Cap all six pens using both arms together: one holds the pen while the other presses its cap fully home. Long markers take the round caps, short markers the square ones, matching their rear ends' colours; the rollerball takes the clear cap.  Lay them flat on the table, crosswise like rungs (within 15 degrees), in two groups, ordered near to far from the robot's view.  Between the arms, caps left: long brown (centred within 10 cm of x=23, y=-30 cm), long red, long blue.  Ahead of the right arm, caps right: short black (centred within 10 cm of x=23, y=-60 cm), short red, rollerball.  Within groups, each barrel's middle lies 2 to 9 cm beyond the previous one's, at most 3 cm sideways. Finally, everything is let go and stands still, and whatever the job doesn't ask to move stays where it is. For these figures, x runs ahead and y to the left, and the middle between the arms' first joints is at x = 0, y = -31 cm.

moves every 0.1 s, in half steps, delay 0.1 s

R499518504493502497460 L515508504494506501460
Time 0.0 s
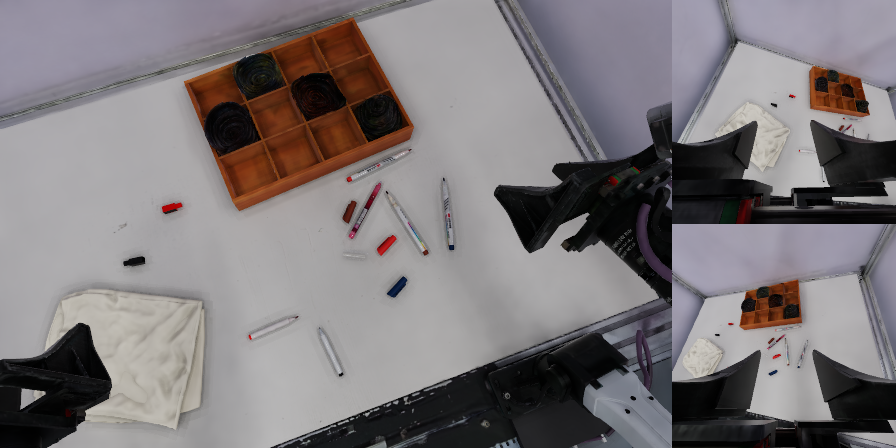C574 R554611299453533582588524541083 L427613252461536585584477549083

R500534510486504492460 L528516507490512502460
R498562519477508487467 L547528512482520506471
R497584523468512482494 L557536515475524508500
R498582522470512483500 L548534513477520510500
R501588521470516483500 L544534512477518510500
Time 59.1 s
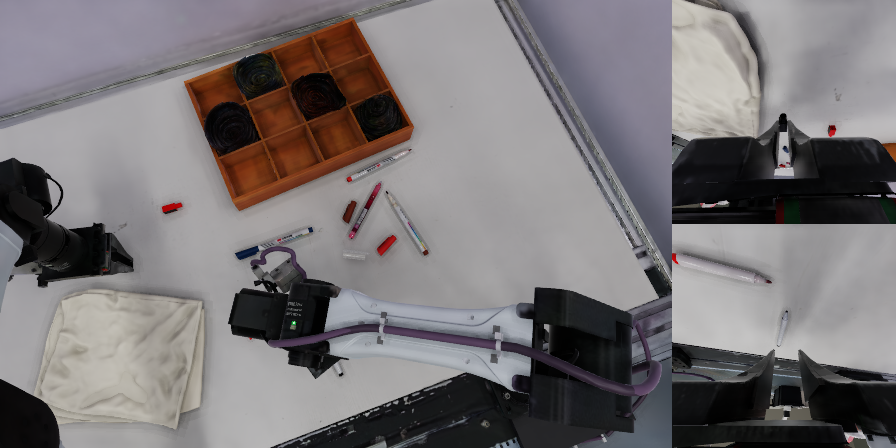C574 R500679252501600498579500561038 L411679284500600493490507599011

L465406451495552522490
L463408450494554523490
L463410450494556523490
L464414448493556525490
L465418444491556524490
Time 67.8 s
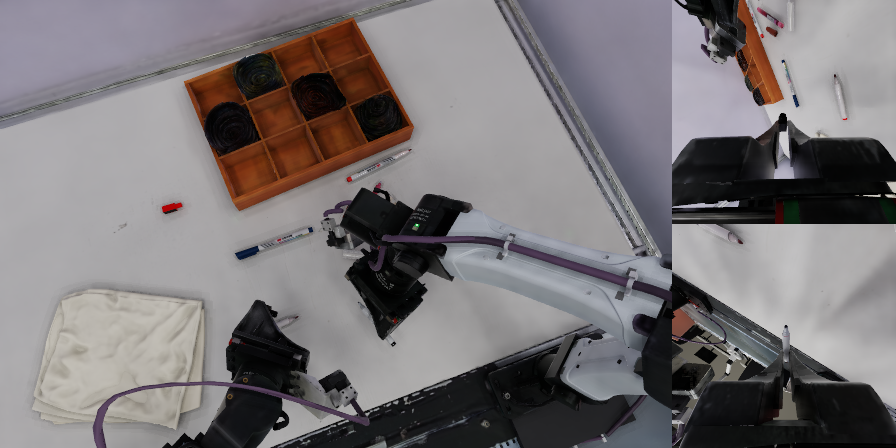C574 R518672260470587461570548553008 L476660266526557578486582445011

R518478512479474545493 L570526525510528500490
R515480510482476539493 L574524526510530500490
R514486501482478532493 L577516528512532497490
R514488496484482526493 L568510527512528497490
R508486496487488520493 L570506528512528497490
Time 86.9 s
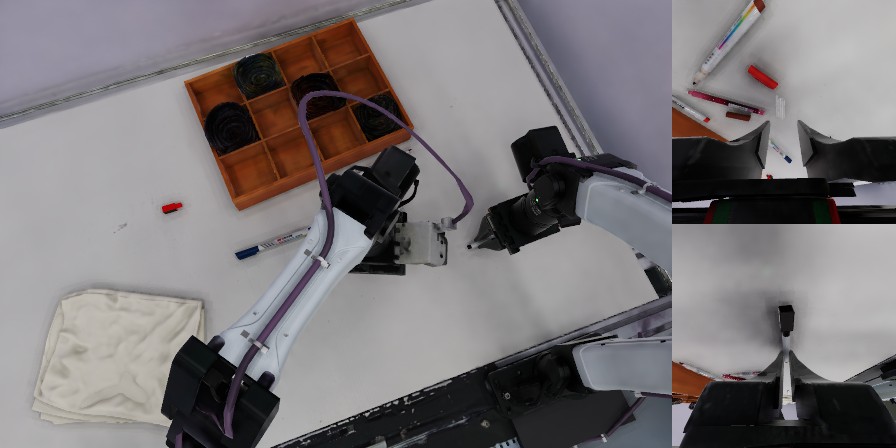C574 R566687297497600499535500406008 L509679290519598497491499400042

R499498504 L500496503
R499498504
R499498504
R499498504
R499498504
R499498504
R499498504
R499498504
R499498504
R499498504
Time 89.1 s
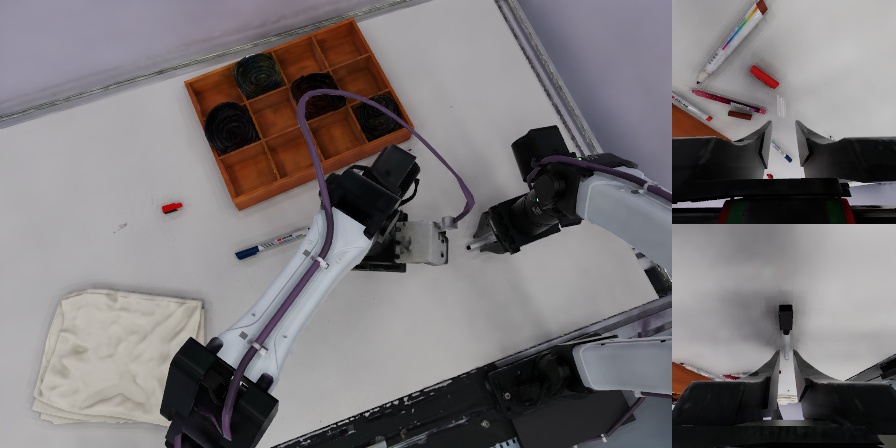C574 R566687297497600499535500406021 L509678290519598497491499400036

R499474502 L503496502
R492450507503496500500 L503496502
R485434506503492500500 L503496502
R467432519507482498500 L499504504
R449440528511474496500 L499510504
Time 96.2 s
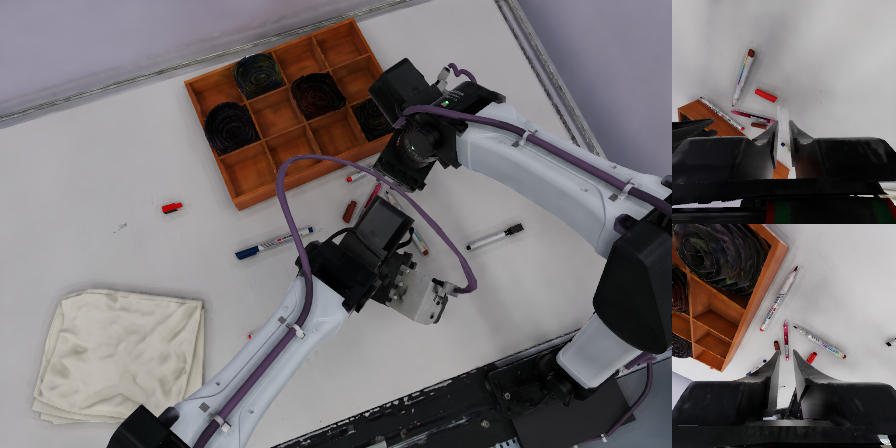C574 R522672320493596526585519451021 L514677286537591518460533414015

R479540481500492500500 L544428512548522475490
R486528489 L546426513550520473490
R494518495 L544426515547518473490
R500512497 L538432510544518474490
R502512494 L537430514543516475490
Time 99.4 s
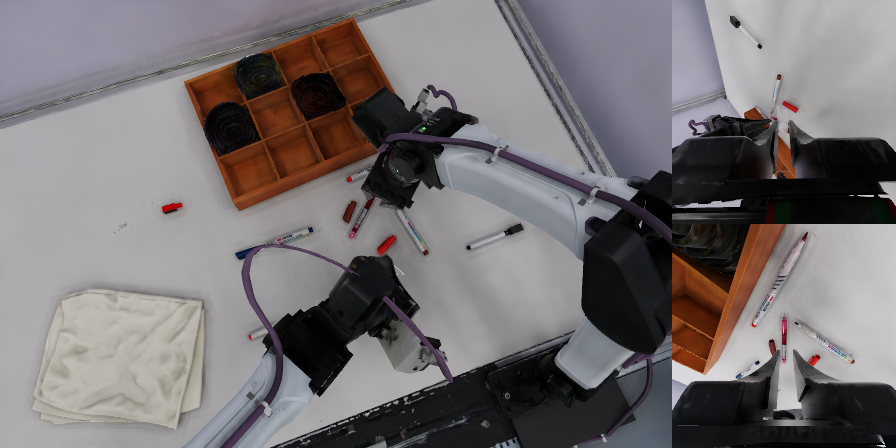C574 R519679315493597524588517456021 L521671283559570540454570445015

R485508480505506504500
R484508498508508506500
R487500513511508506500
R488500521511508506500
R487502520511506506500
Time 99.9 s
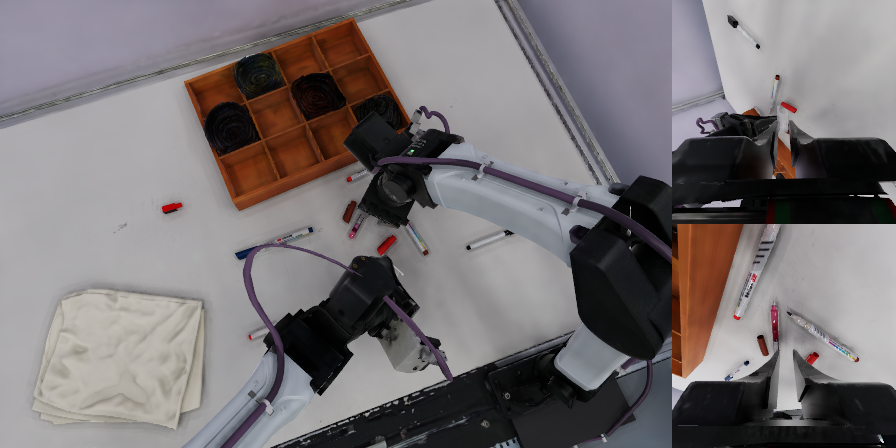C574 R518684309494597522589515456021 L521671283559571540454569445015

R488508518509504505500
R492512514507504503500
R492514514506504502500
R493516512504504501500
R494518513504504501500
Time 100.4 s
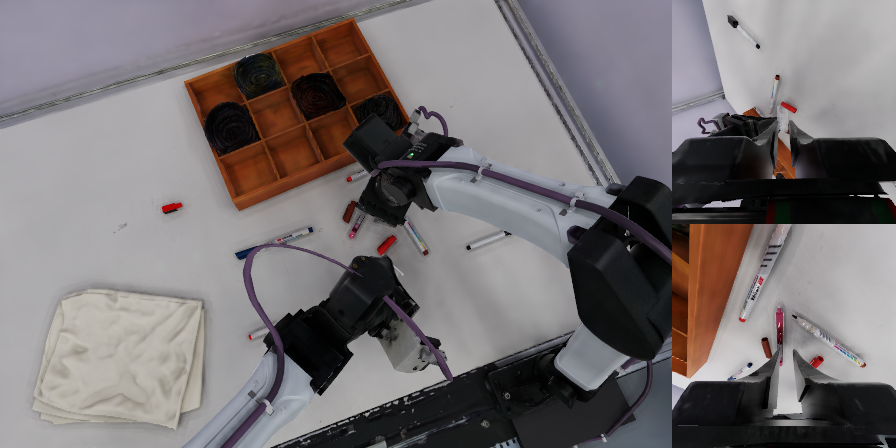C574 R516684311492597524588518456021 L521671283559571540454569445015

R496522512
R497522510
R498520509
R498518509
R499516507
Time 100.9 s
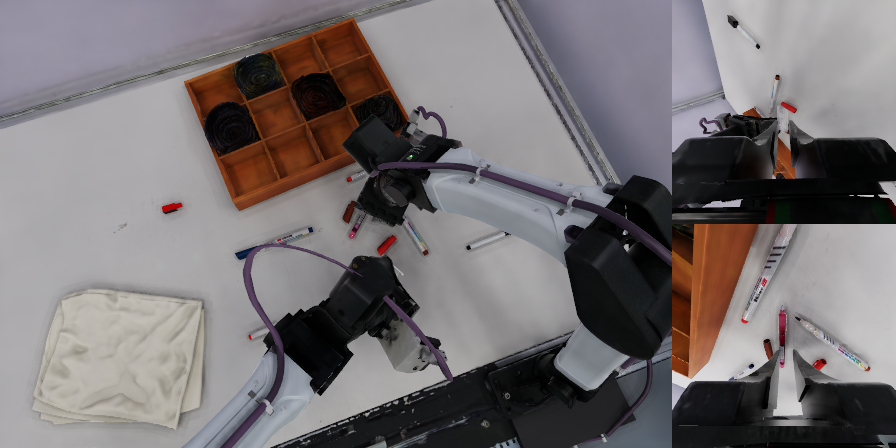C574 R516685311491596525588520457021 L521671283559571540454569445015

R499516507
R501514506
R500508503
R502504501
hold
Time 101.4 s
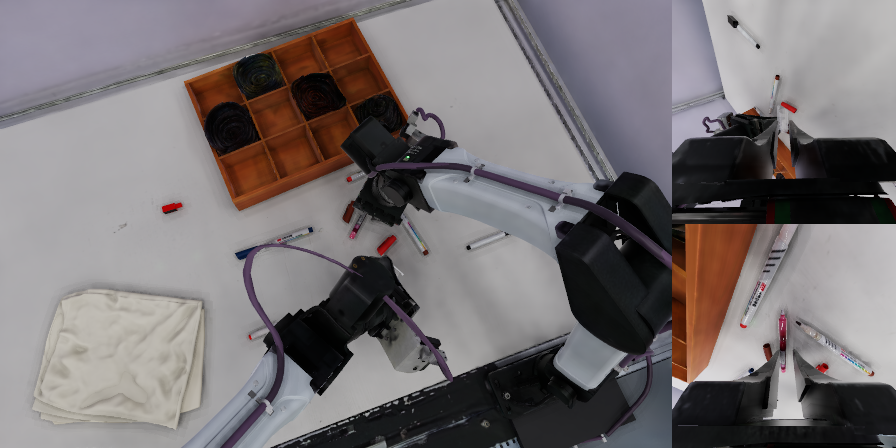C574 R515687312492596526588519456021 L521671283559571540454569445015

hold
R502504501500502500479
R502504501500502500479
R500506500500502500488
R500506500498500499492
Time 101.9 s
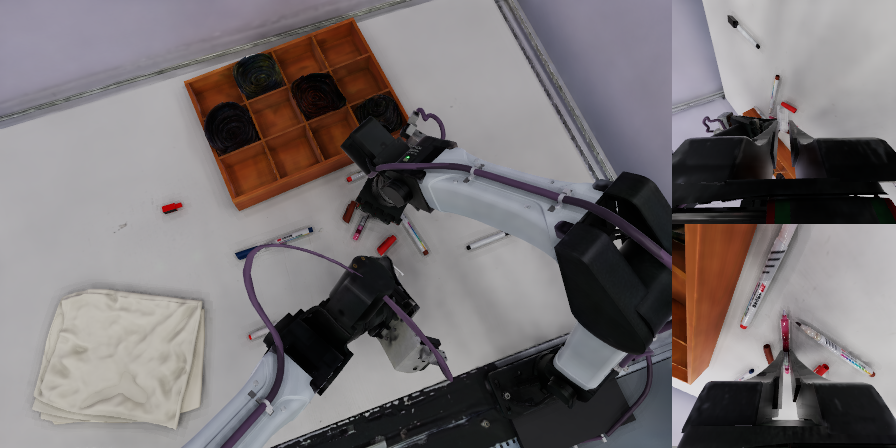C574 R515687312492596526587519455009 L521671283559571540454569445015

R501506498498500499492
R501506498498500499492
R504490498
R505474497
R512446494
R517418491
R536410488499496502492
R547402489501492508492
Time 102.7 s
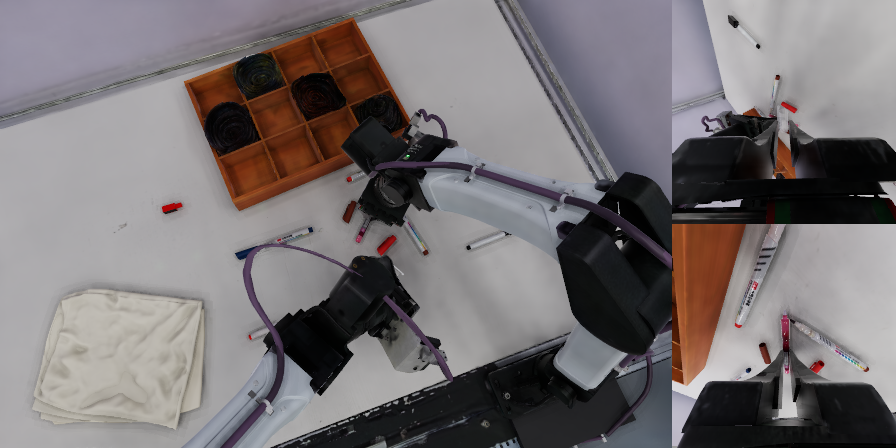C574 R517686310495597524587516454009 L521671283559571540454569445015

R562412486503488512492
R581436475499484514492
R592454466494478513492
R587458462495472516492
R568456470498472519492
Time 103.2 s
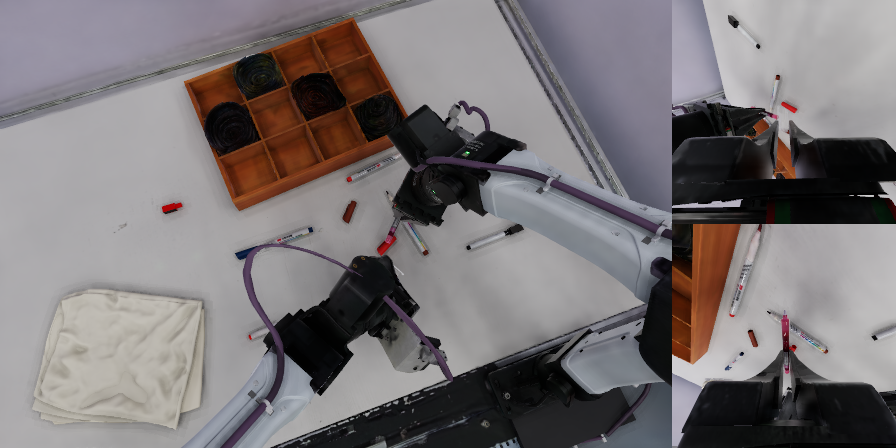C574 R530676308490596524588520457009 L521671283559571540454569445015

R562454468498468522492
R564456464498466524492
R572458458497464523492
R577458452497460526492
R572456448496456527492
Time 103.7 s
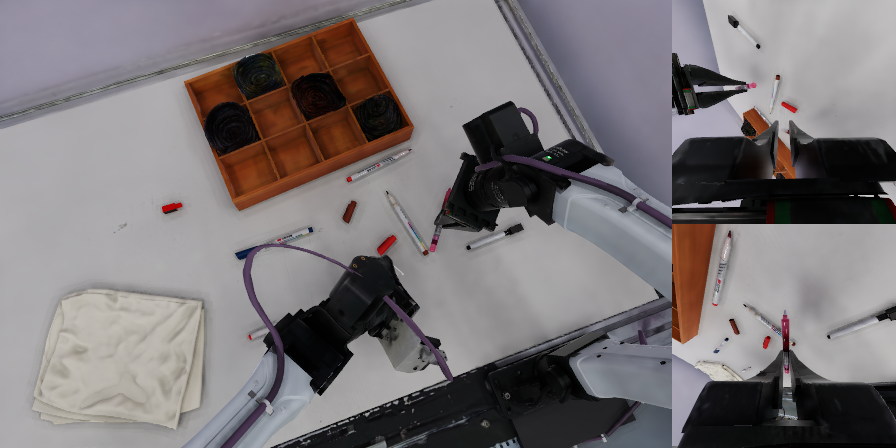C574 R546672304479595521590528465009 L521671283559571540454569445015

R571460444498454529492
R567462438496450530492
R565462432497448533492
R547464438498452532492
R541464433497448536492
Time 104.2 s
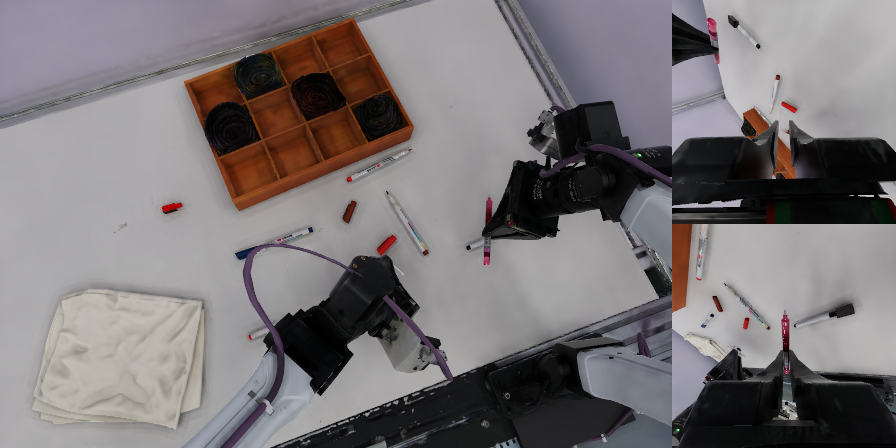C574 R563668298465593513590537479009 L521671283559571540454569445015

R536462429499444540492
R530462427498442544492
R524464432498442547492
R502464437500440548492
R488464442501442550492
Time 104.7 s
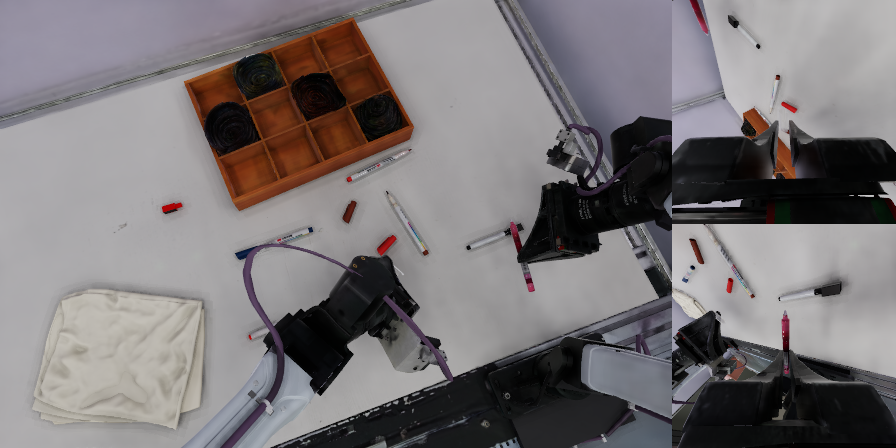C574 R573667287450586497586550499009 L521671283559571540454569445015

R473466445503444551492
R462468449500448551492
R445472453500452551492
R429476454497456552492
R409480453497456552492
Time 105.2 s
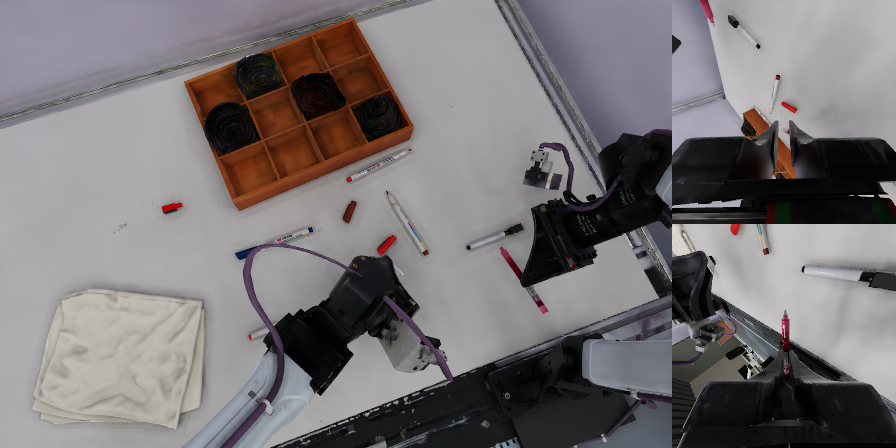C574 R571668279438575476571566523009 L521671283559571540454569445015

R399486450493460551492
R418482462492474542492
R419484476494484539492
R423486487497490536492
R422488489497490533492
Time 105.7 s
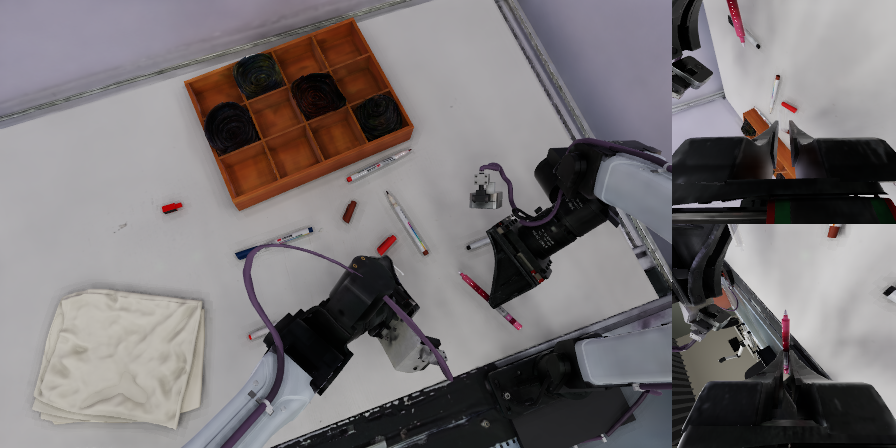C574 R558669271436563456551578536009 L521671283559570540454569445015

R426488487495492532492
R439484493494498526492
R447482496493504525492
R453480498493504522492
R456478498491506521492
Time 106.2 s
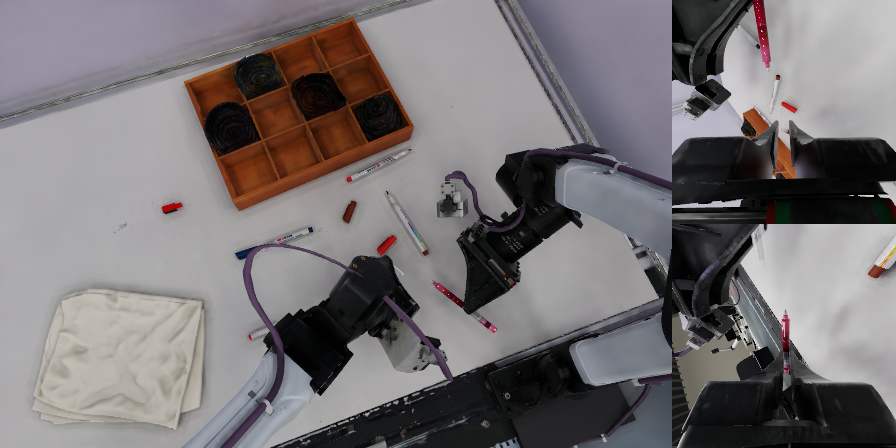C574 R549672269435558450540581542009 L521671283559570540454569445015

R460478496491506518492
R460476496491506518492
R461476497492506517492
R461476497491504518492
R467476499490506515492
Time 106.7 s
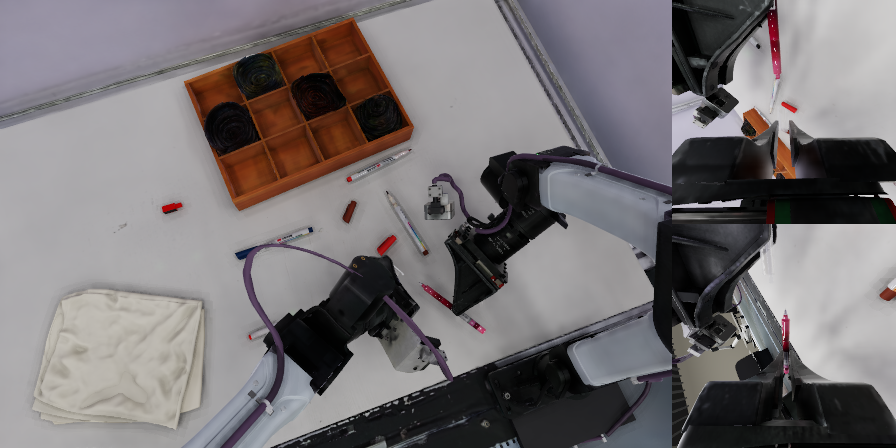C574 R545673268435556448537583543009 L521671283559570540454569445015

R473474499490508515492
R476472501493508515492
R478470503493508515492
R479470501493508515492
R479470501493508515492
